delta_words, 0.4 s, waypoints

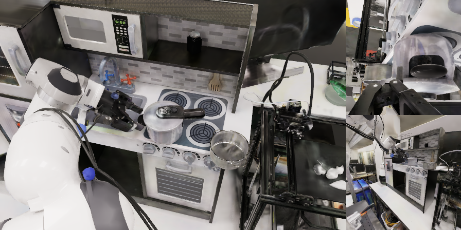R -102 693 633, 77 63 7, -11 2 99, 70. Camera 1294, 0 73 69, 100 0 0

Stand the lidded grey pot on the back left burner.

R right 6 down 9 away 1 tipaway 1 ccw 1 tipleft 1 close 1
